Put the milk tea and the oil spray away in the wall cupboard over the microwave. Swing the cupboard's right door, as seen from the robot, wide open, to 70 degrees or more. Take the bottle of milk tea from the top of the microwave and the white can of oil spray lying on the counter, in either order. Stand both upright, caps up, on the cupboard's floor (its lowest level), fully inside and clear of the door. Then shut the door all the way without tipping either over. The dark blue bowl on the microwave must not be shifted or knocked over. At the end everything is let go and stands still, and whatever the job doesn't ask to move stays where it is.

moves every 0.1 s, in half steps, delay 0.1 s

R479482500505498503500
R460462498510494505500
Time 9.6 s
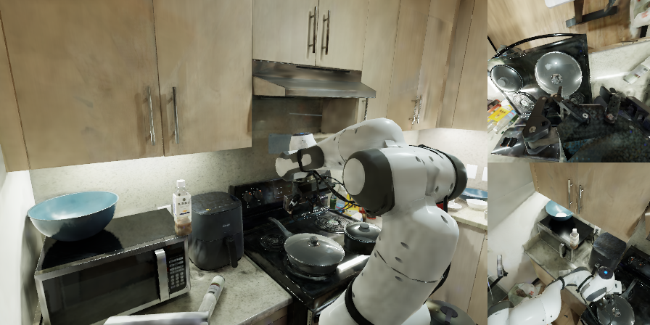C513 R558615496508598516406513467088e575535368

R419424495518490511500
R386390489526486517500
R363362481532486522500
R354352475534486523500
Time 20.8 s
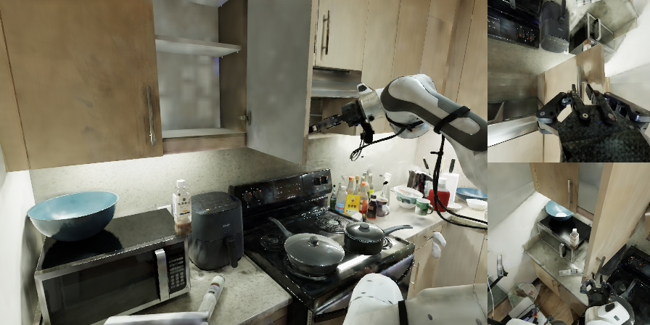C513 R555525470418540541454498411030e629565344

R542686474457540490500
R512698478457542488500
R490698480458542486500
R467692481462544484507
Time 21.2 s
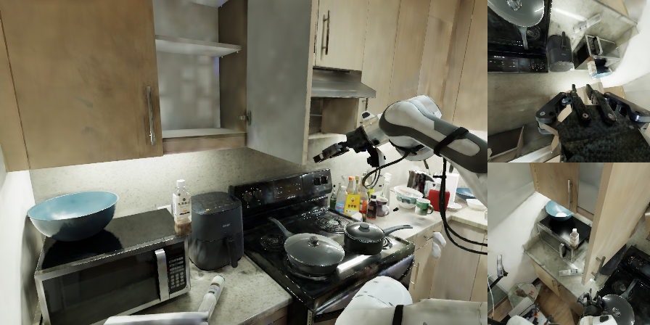C513 R561552466428554544440484422030e624568330

R454688481465544481507
R439680477467542481512
R430674475470542478506
R420664478472540477512
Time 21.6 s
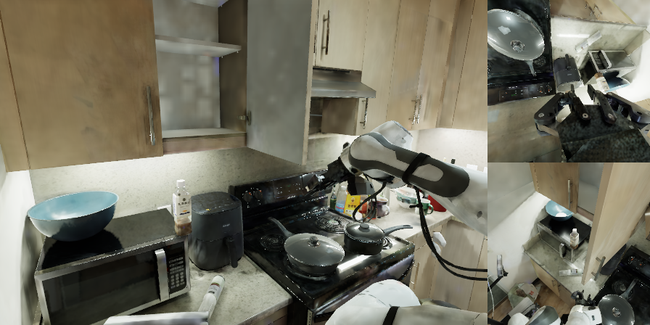C513 R552580462443569544425479437040e614567320

R415658482473540475507
R407652489471538473513
R401648499470538471507
R393644512466538471514
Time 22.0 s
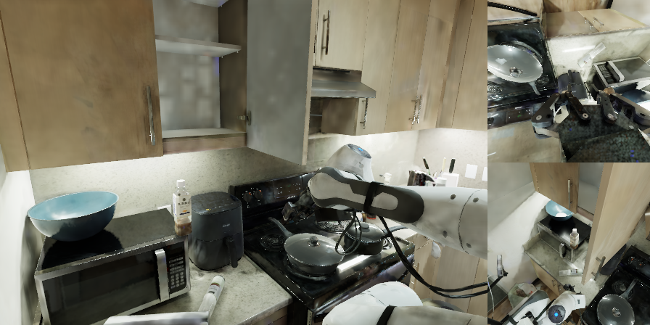C513 R536604456460581543414483452053e604563317

R383640521463540469507
R372636533460540472514
R360632543456542474507
R350624556456544478511
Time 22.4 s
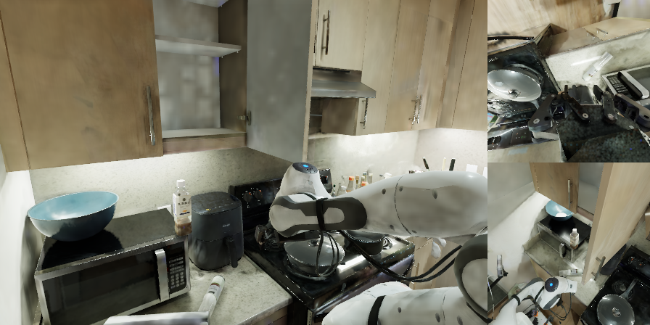C513 R519625453481591536405492470067e591549328

R340620566457544482500
R333620576463546488500
R330622579468548491500
R332626581474548496500
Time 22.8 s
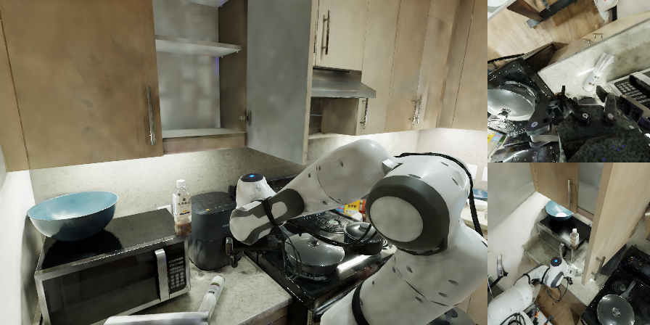C513 R498641457497597524401499490075e570537354

R332630581479548500500
R356634577485544505500
R378640573487538506500
R418620561489528505500
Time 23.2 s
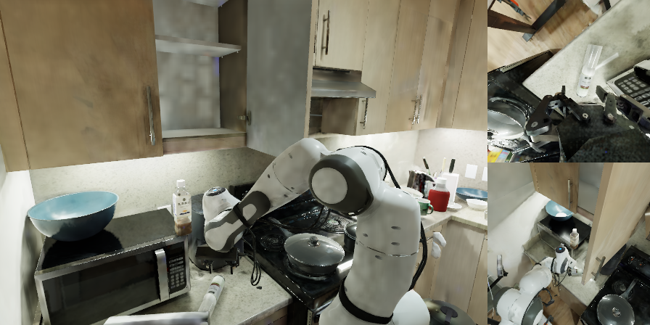C513 R477659464503598518400502510075e555538384

R447598545491520505500
R471560534495514504500
R485530527497512503500
R492512523498510501500
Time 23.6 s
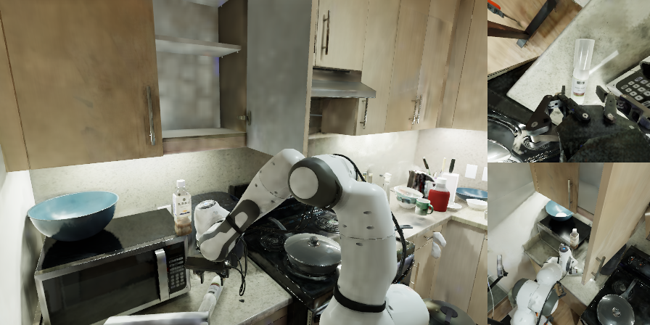C513 R469672468503599514401500516075e549544399

R496506520498510501500
R498508520498510501500
R501512518498510501500
R500512515498508499500
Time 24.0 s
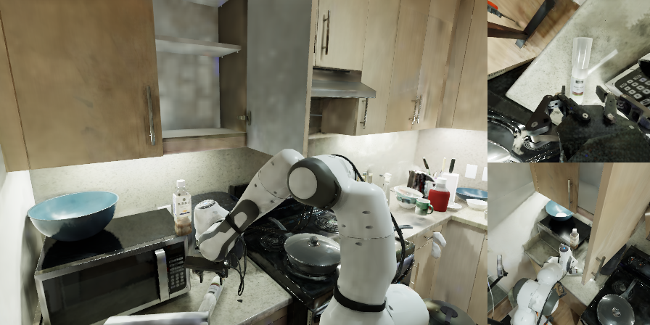C513 R469672469502599514402500518075e548544400

R499512511
R495512506
R494508502
R498504501
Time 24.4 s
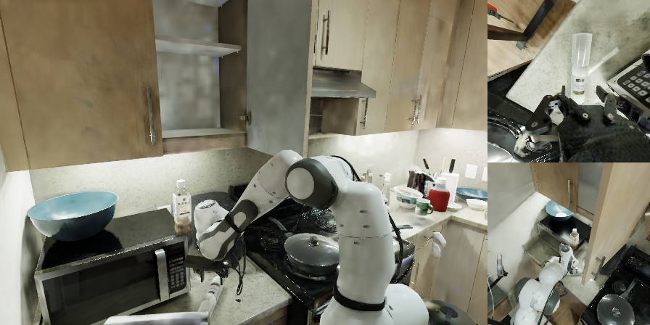C513 R469673471503599513402500521075e548545402

hold
R504496499
R504494499
R503494497
R503496497
R503496497
R504496499
R504496499
R504496499
R499510498
R493526498
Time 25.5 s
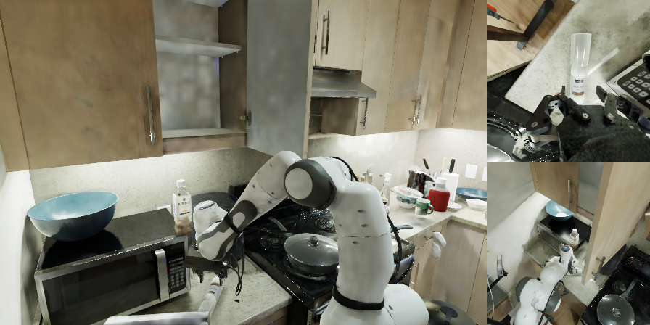C513 R468674471503599513402500520075e547546403

R492554500500498500500
R492580500
R491590505
R490590507
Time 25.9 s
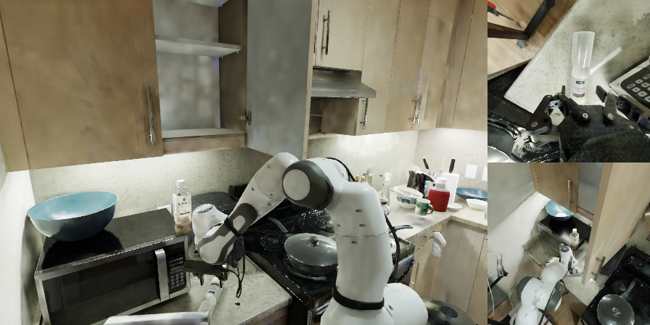C513 R468678471505599514402502520075e546547404

R490578507497500505500
R488566510
R485552511
R484544509
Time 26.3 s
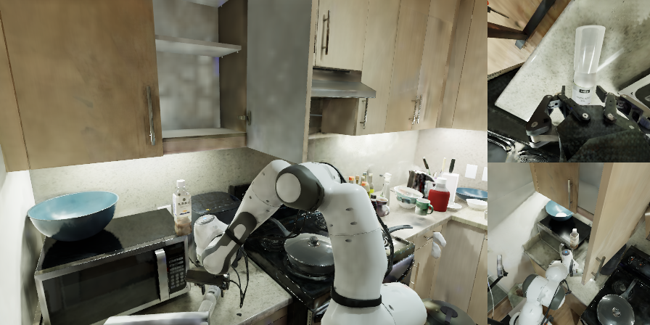C513 R469688471505599513402502519075e543551409

R484534509
R483526507
R483520507499500504495
R485516505499500504495
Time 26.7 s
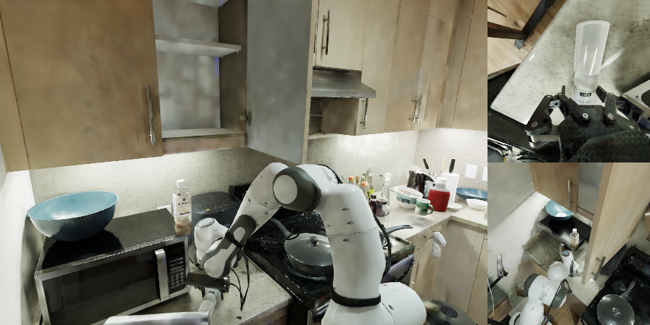C513 R469691472505599513402502519075e542553411

R485516505499500504493
R489516504
R493514504499502502460
R495508504501502502460
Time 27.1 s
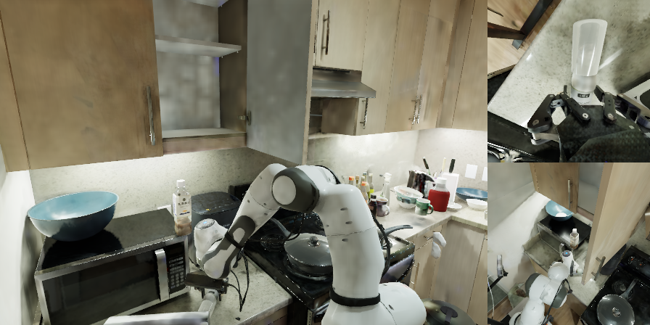C513 R468692472503599513402501519066e541554412

R499502502501500502460
R500498500500500500460
R501498498500500500460
R501498498500500500460
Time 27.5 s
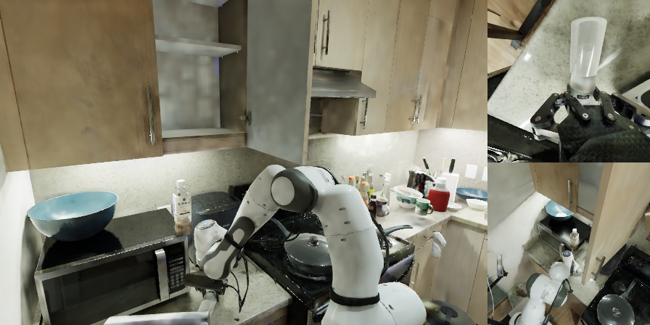C513 R467693473503599513402500520054e541554413

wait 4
R501482496
R500466492
R499438482
R498412471
R501410468
R508418466
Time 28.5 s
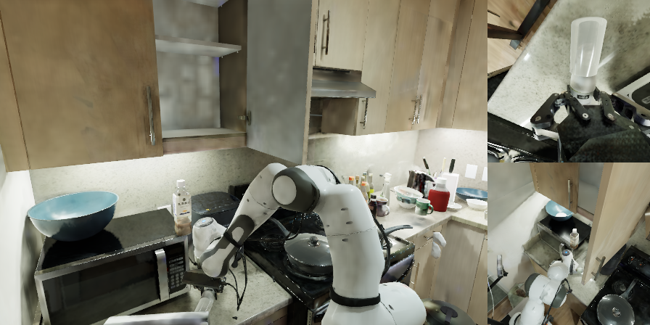C513 R465688472502599514402499520053e542553411

R516442470
R520464477
R521478481
R520484483
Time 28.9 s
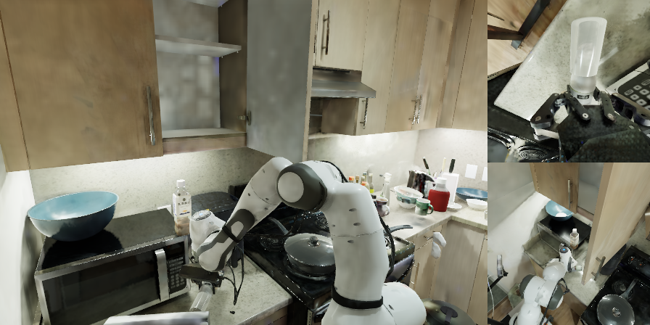C513 R464682470502599515402499520053e543549406

R518484484
R517482487
R515482489
R513484494
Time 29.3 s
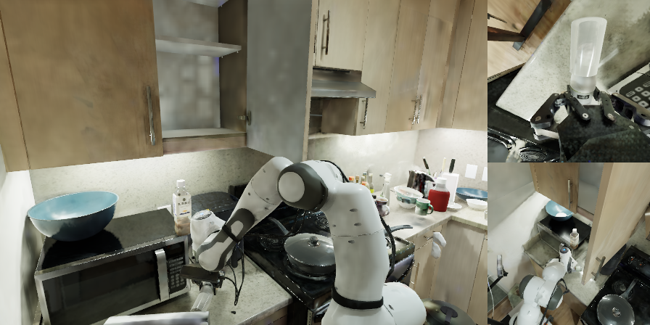C513 R465681469502599514402500520053e544549406

R507490496
R503496497
hold
R496504501
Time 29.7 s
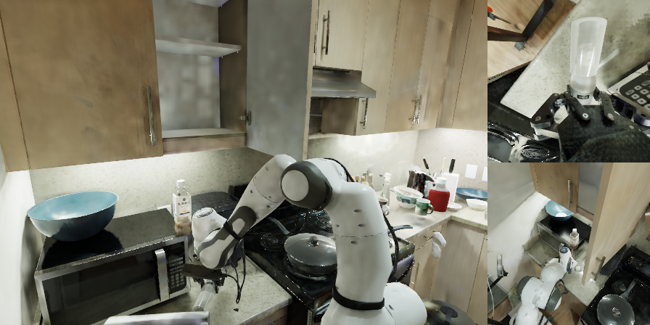C513 R467679468503599514402500520053e545547404

R497504503
R495504504
R495504504
R495504504
R495504504
R495504504
R495504504
R496480493502494499490
R495458483503490497490
R506406492510466491490
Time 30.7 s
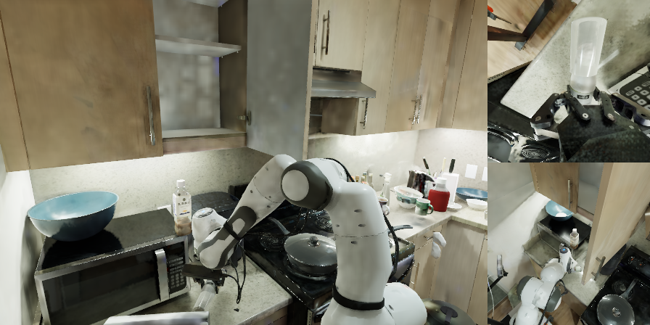C513 R467679467503599513402500518053e546547403

R522358504518446484490
R540322529527428477490
R556306546532418474490
R563306554534414469490
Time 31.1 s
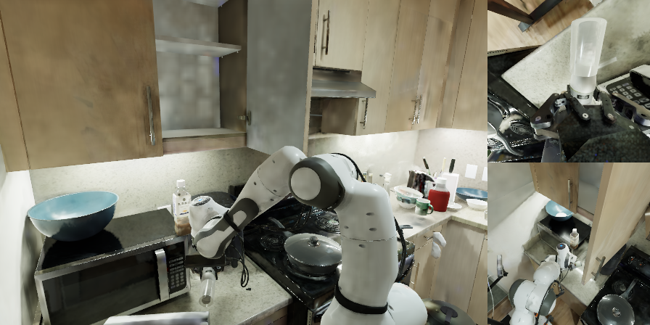C513 R467662470504598521401506490053e549542395

R566316557535412464490
R566324559536410460490
R565326562537410455490
R560324565537410451490
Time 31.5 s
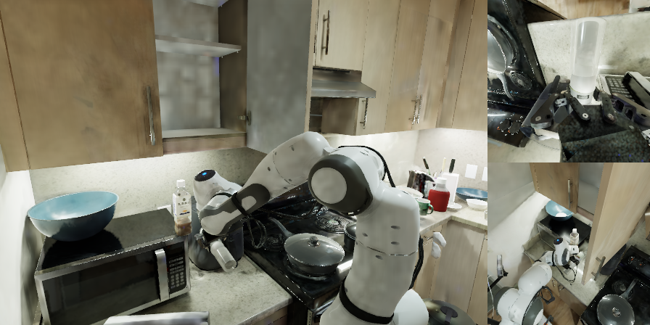C513 R473635478505592538418525448053e557537380

R556320567539412448490
R545314566539412444490
R538312564539412442490
R527308561540414440490
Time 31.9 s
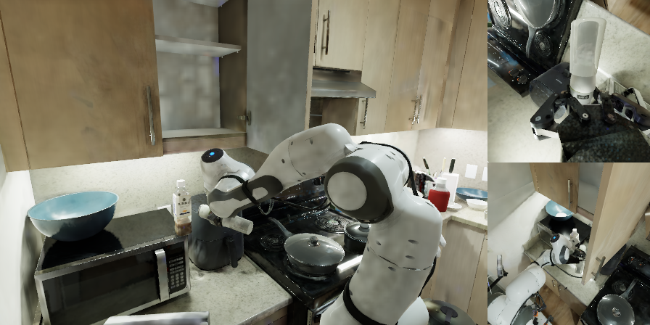C513 R480610488504583555460552425053e562535371

R520308559540416438490
R507306556541416435490
R498308555542416433490
R489308554544418432490
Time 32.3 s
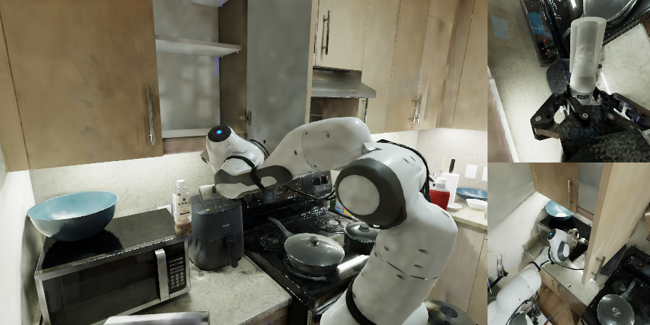C513 R483583496500571570514569429053e566535365

R483308553546420432490
R477308553548424431490
R472308552552428430490
R466308552554432429490
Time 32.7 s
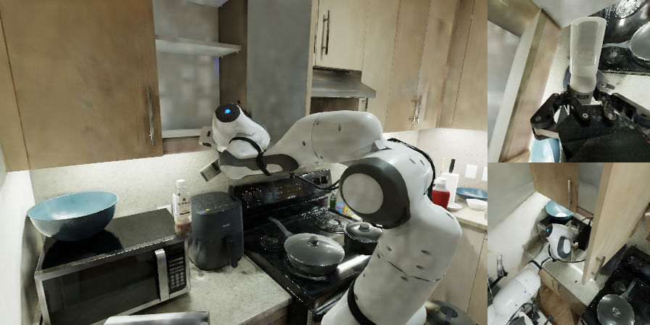C513 R480555503490557582563567461053e568535365

R461312556556436431490
R454314562559442432490
R448318570562448435490
R442324583563454439490
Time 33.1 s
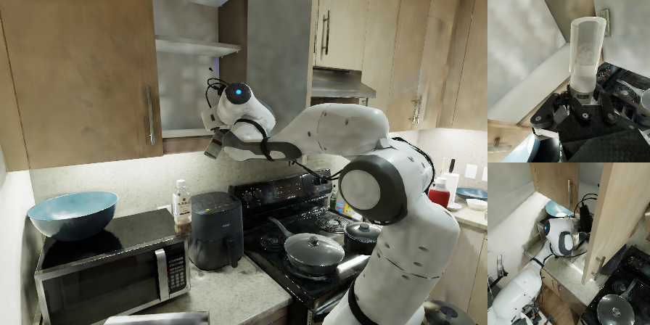C513 R477527508477539589590544503053e568535369

R436328591563458441490
R431362609556466451490
R426392621547472461490
R423448630530482476490
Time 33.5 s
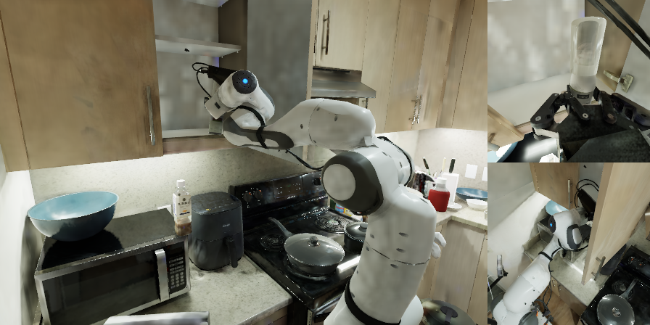C513 R472504519467521592594511531053e563536379

R421484633521488487490
R434508606513494496490
R448516577511496501490
R465514544507496502490
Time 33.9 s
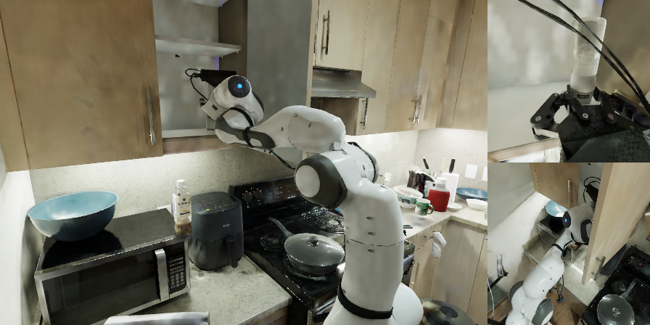C513 R464504535463517592593501537053e554541395

R479508521507498502490
R486502509507498502490
R489506504
R489506504
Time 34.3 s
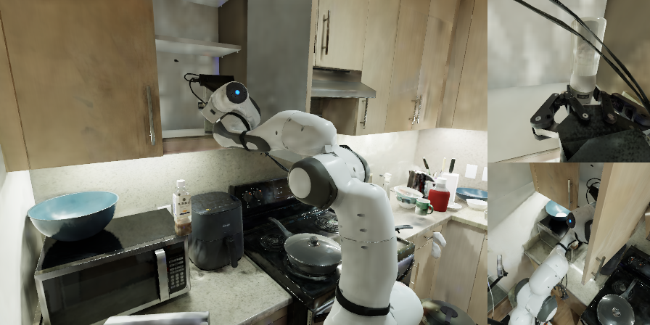C513 R461506539462516591593501538053e552543399

R488506502
R490506501
R490506501
R490506501
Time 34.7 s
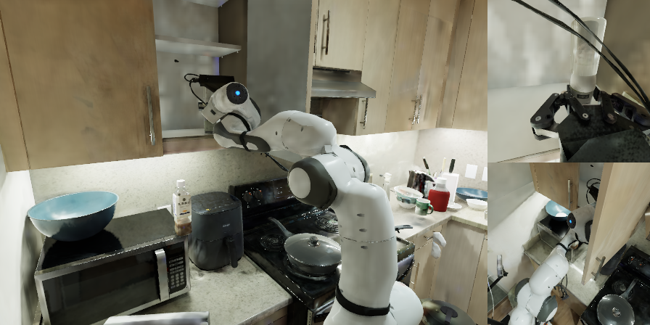C513 R461506539462515591592501538053e552543400

R489506499
R490506501
R492506500
R494504502
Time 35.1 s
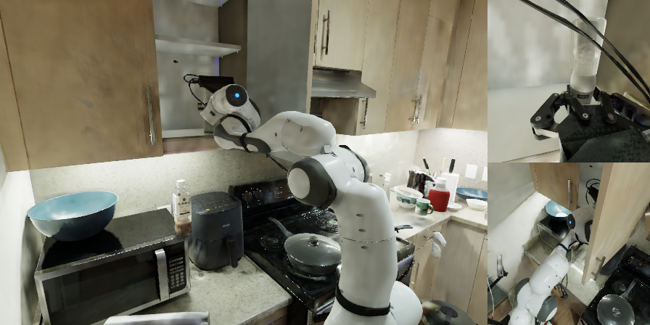C513 R461506539462513591592500538053e551543400

R496504501
R498504501
R498504501
R498504501
R498504501
R498504501
R498504501
R498504501
R498504501
R498504501
R498502501498500499526
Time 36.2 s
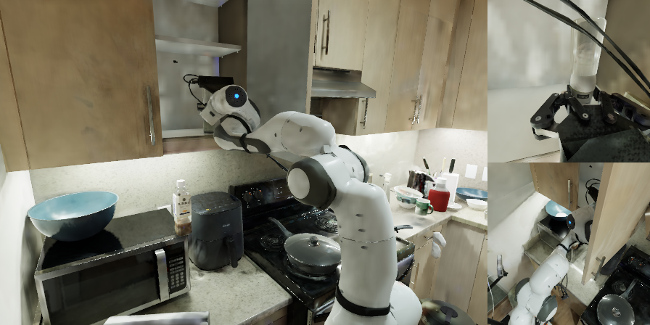C513 R460506539462513592592500538053e551543400

R498500501498500499526
R507500481498500499526
R515498460500500500519
R529496431500502500507
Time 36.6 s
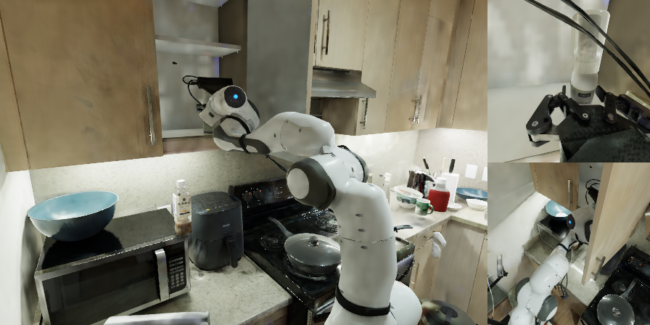C513 R459508539462514591592501538076e551543399

R544494405
R549520368496506499500
R549546339491510499500
R539584325487516498500
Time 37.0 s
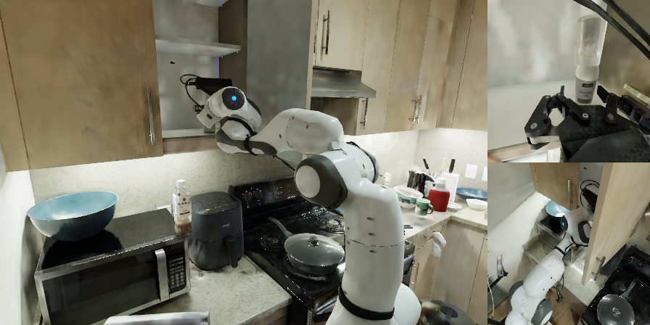C513 R460510530463514592593502537079e555540391

R526610318484520496500
R513626324486520496505
R507632333489518497505
R507634345495516497506
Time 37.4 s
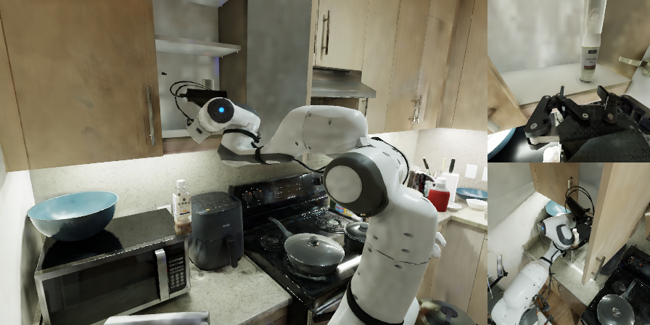C513 R458526506471521593596505528082e564535375

R508632355501512496500
R510632363509508495500
R512632367513504496500
R513634373518500497500
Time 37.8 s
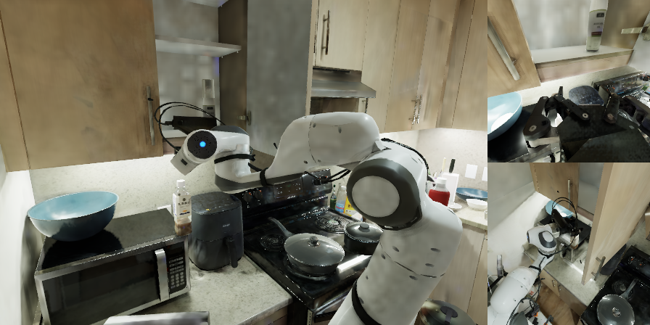C513 R453548486476522594597505524086e568535364

R515636378520496496500
R517640390518492497500
R516642401516488497500
R511634432513488496500
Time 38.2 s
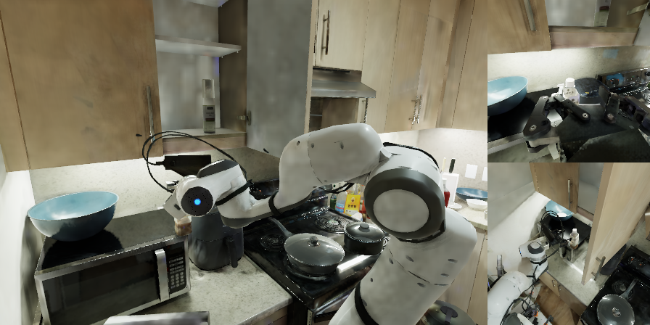C513 R450572469471516595596503528086e570535358

R506624458511488496500
R504584493510492497500
R497554518506496498500
R494522523
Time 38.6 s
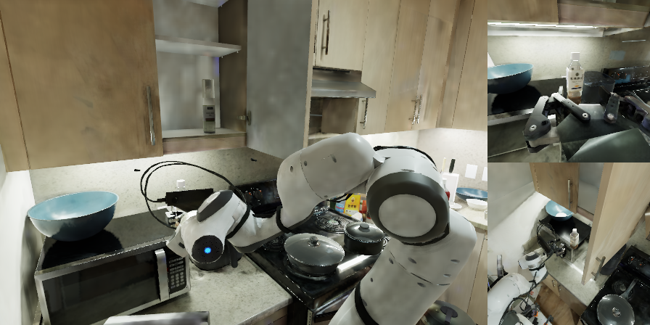C513 R449591461465512593594502535086e569536357

R496504520
R498492515
R500484513
R502482512
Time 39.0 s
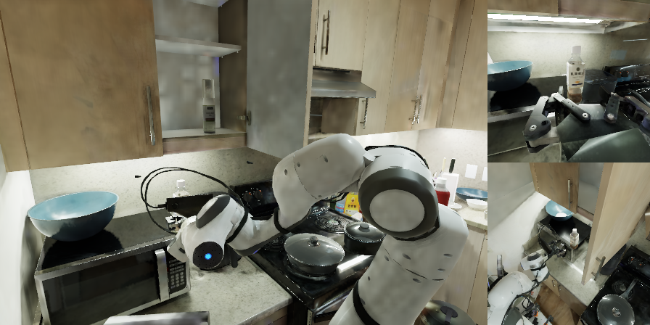C513 R449595463465512593594502535086e567535359

R502484512
R503486510
R502492506
R501496502
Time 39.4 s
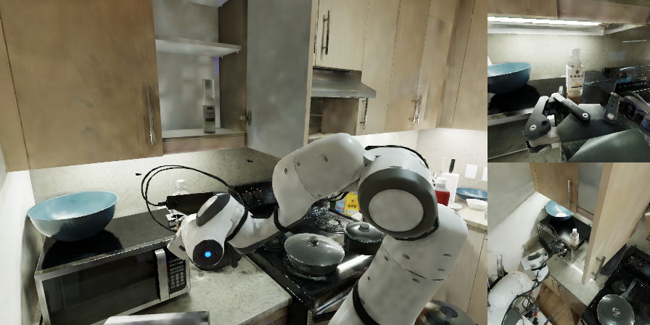C513 R449593464465511593594502535086e566535359

hold
hold
hold
hold
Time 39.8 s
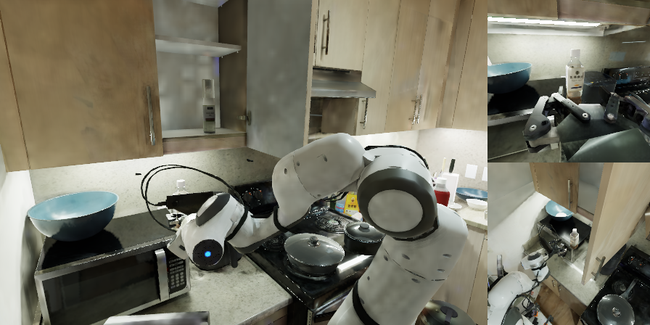C513 R449593464465510593594501535086e566535359

hold
hold
R491506517
R481510535
R467520564
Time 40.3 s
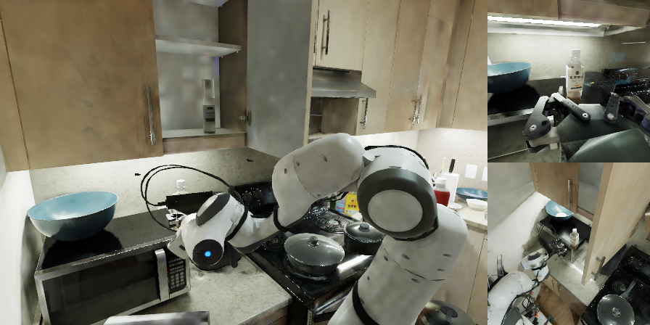C513 R449593465465510593594500535086e566535360

R452528590498498501500
R447534602
R446534604
R454530587495500504500
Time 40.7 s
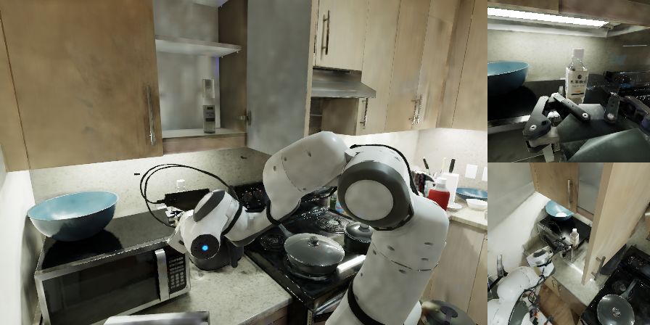C513 R445594475465509593593497536086e560535368

R459524571495500506500
R466516552497500505500
R472512540
R482508524
